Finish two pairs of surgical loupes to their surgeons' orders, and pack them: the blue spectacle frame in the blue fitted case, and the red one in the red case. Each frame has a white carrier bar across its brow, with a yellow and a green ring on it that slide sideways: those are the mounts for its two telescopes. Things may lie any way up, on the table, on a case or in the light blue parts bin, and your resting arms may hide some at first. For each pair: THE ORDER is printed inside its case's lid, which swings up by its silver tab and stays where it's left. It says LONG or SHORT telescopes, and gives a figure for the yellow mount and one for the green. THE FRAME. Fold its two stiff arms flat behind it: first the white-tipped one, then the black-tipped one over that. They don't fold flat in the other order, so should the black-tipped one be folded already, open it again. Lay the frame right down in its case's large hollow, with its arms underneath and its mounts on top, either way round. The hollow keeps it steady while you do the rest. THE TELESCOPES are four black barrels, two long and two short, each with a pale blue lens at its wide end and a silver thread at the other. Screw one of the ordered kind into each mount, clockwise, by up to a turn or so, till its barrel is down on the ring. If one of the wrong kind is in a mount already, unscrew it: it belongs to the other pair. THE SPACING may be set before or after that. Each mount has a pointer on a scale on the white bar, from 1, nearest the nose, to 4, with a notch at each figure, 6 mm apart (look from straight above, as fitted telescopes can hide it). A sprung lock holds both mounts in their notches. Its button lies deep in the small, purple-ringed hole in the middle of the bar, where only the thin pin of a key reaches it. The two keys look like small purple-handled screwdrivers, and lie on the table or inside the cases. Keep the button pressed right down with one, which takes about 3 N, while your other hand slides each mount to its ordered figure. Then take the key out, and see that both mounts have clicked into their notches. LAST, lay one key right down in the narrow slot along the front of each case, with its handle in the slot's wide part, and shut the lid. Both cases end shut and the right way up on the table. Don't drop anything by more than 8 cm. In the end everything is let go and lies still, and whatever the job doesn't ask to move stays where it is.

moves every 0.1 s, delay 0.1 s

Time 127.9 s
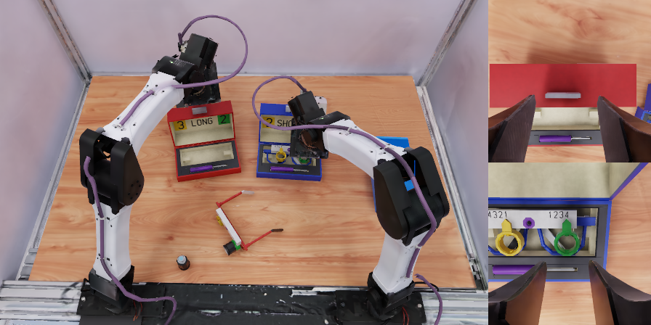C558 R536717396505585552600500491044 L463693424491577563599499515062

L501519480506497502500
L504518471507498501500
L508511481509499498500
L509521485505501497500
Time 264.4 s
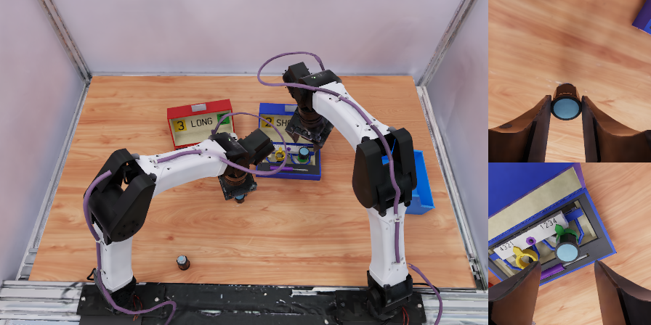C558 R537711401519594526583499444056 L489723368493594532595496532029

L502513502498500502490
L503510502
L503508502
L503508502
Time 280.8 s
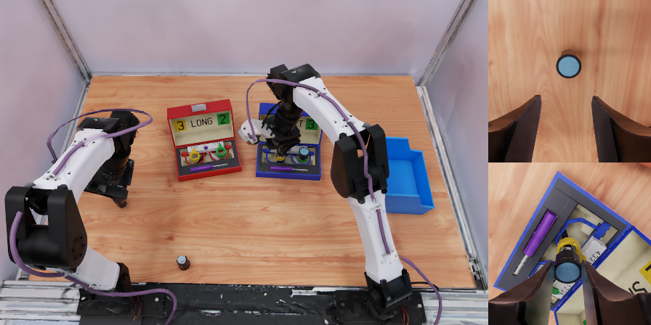C558 R517716399468593484452499588029 L414710365457590501502500600050

R499509501500499499490
R499508500
R500508499
R503506496497500498490
R505503493494502497490
R500503502498508499490
R495504512502515501490
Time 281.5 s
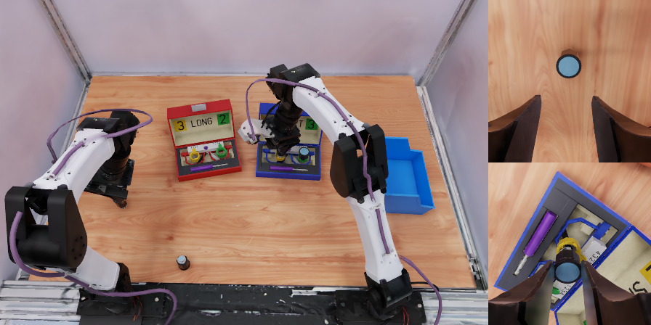C558 R517716399468593483454500589029 L414710365457590501502500600050

R496504512503521500490
R498505511503525500490
R499504511504527500490
R500504511504529499490
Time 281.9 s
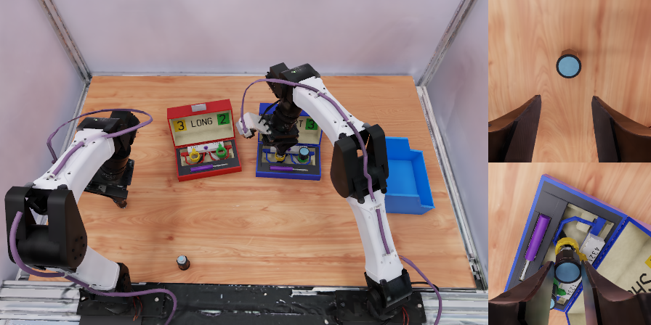C558 R516716400465593489473501596029 L414710365457590501502500600050

R500502511504530499490
R501500511504531499490
R502500511504531499490
R502500511504531499490
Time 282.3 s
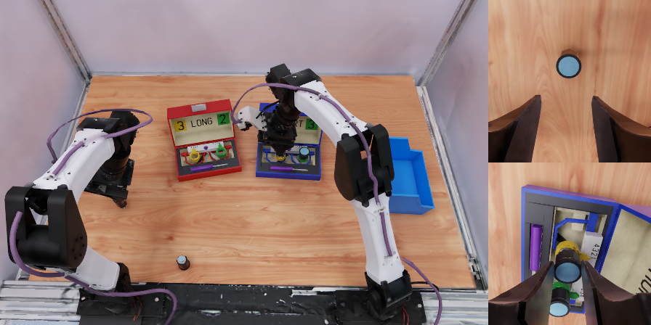C558 R516717401464593499500502600029 L414710365457590501502500600050

R502499510504531499490
R502499510504531499490
R502499510504531499490
R502498510504531499490
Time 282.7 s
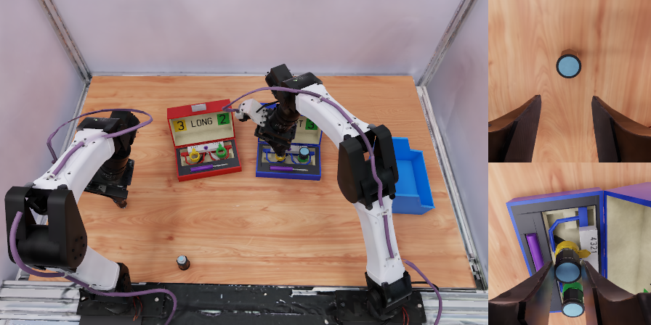C558 R516717402466594508528502596029 L414710365457590501502500600050

R503498509504531499490
R503498509505531500490
R503498508505531500490
R503498508505532500490
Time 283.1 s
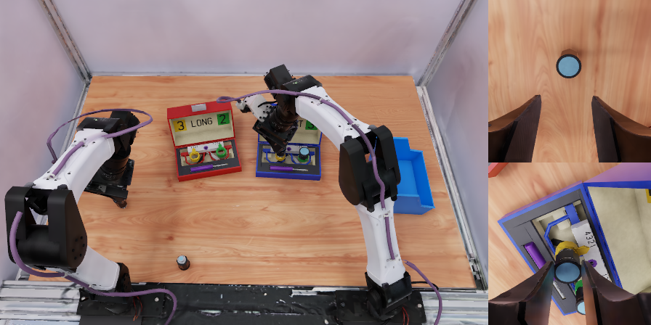C558 R517717403471594518556501583029 L414710365457590501502500600050

R503498508504532500490
R503498507504532500490
R505499504503532499490
R507500501502531498490
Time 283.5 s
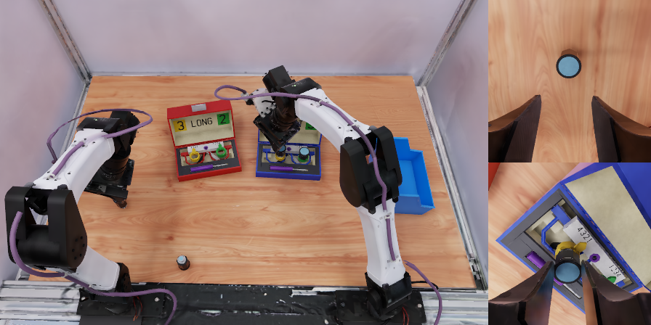C558 R517717404478594525577501563029 L414710365457590501502500600050

R508500498501531498490
R510500496500531497490
R511501493499532496490
R512501490498532495490
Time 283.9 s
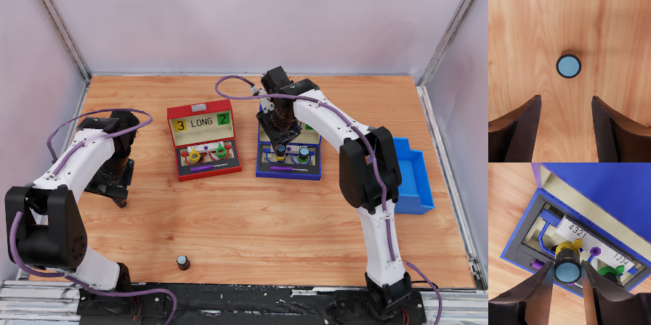C558 R518717404486594529590501543029 L414710365457590501502500600050

R512502490498531495490
R512502491499531495490
R511503491499531496490
R511504491499531496490
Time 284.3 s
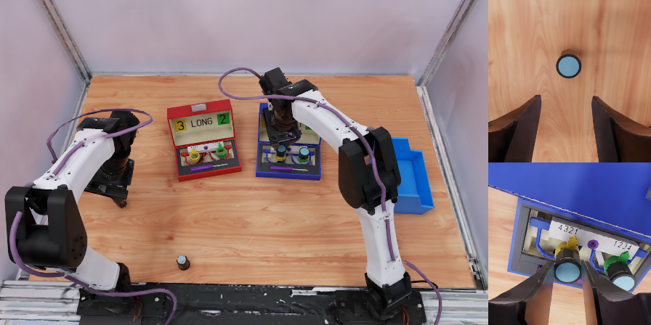C558 R519717404495594533599499516029 L414710365457590501502500600050

R510505491498532496490
R510505491498532495490
R510505491498531495490
R510506490498531495490
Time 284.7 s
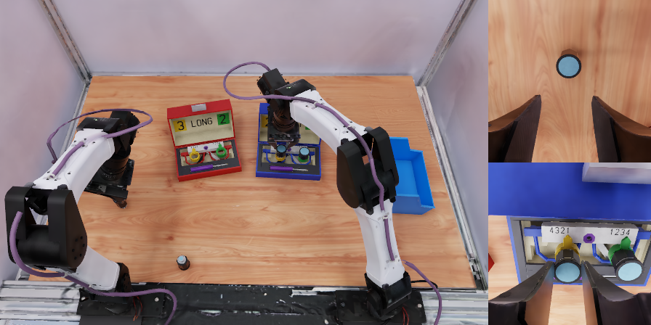C558 R520717404505594533599499488029 L414710365457590501502500600050

R510506490498531495490
R510506490497531495490
R509506490497531495490
R509506489498531495490
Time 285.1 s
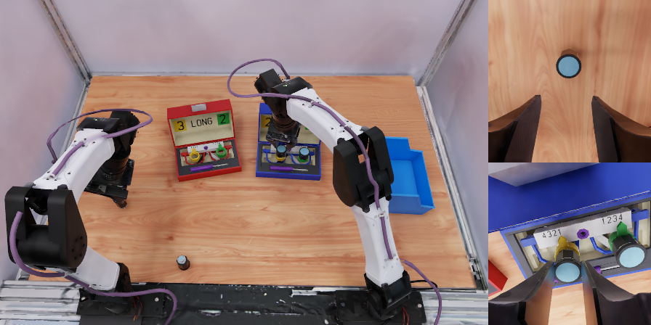C558 R521717404514594530592499461029 L414710365457590501502500600050

R509506489498529495490
R509506489498528495490
R505506492498520497490
R502506494499512498490
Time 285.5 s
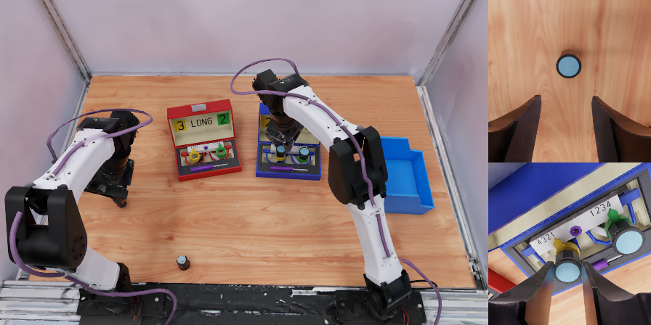C558 R522718403522594525578498437029 L414710365457590501502500600050

R499507496500506500490
R498507497
R498507496
R498507496
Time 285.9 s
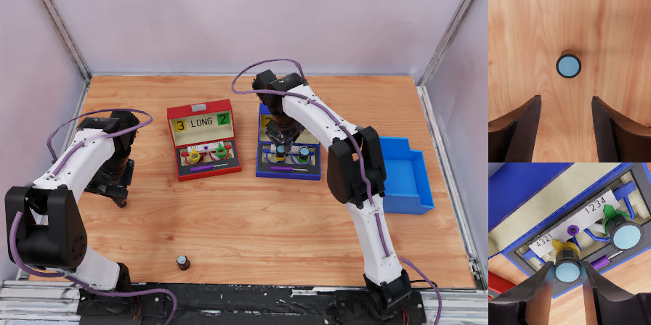C558 R522718403523594525576499435029 L414710365457590501502500600050

R498506497
R498506497
R498506497
R498506497
R500500500
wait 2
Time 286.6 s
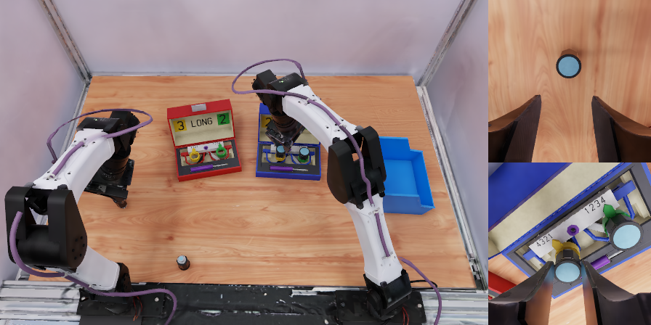C558 R522718403523594524575498434029 L414710365457590501502500600050

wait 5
R499501501501500501490
R499502501
R499502500
R500502500
R501503496500500499490
R502504493499501497490
R504505491498505497490
R505504489498510496490
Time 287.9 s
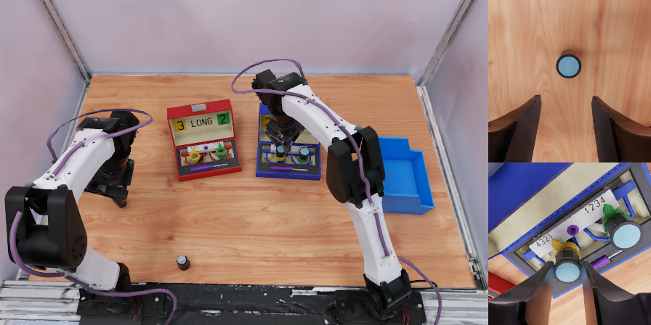C558 R522718403524594524575498433029 L414710365457590501502500600050

R505505488497514496490
R503505490497516497490
R501506493498512498490
R499506495499507499490
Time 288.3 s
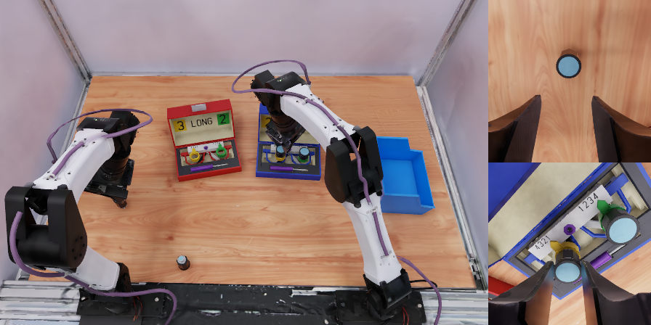C558 R522718403527594521565498424029 L414710365457590501502500600050

R497506498500503500490
R497506498
R497506498
R498506497
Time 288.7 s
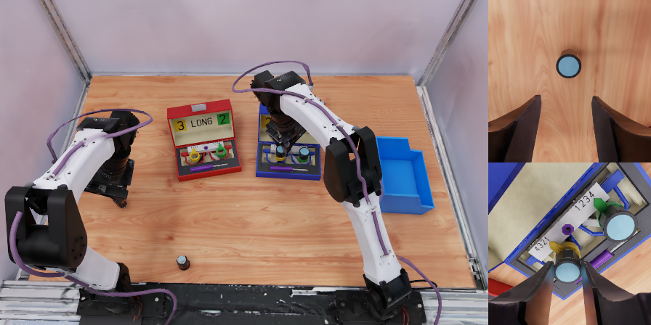C558 R522718403528594520563498422029 L414710365457590501502500600050

R498507497
R498507497
R498507497
R500500500500500500490
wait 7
R495500503501494501490
R491500506502487503490
R489501506502480503490
R487501504502475503490
R488501505502472504490
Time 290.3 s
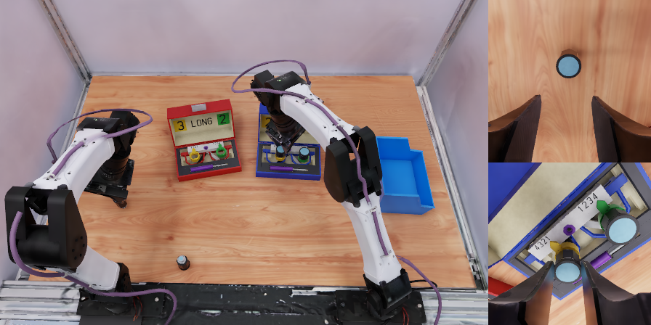C558 R522718403526594523571498430029 L414710365457590501502500600050

R490500506502471504490
R490500506502469504490
R490499506502469504490
R490499506502469504490
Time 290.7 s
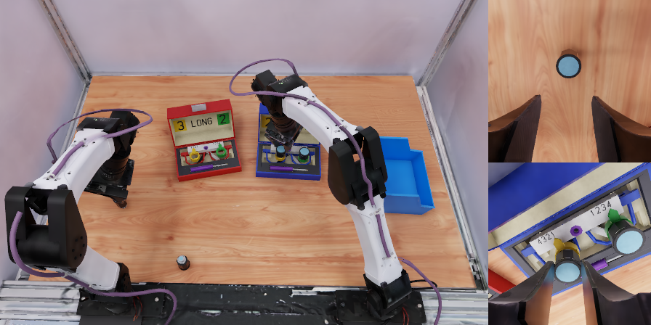C558 R521718403520594529586498449029 L414710365457590501502500600050

R490498505502469504490
R490498505502469504490
R490498505502469505490
R490498504502469505490
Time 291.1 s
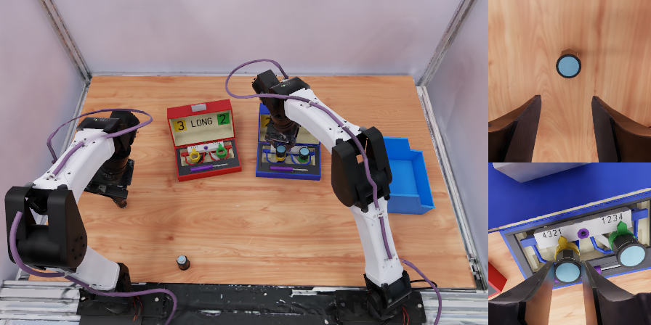C558 R520717404512594533596497473029 L414710365457590501502500600050

R491498504502469505490
R491497504502469505490
R491497504502469505490
R491497503502469505490
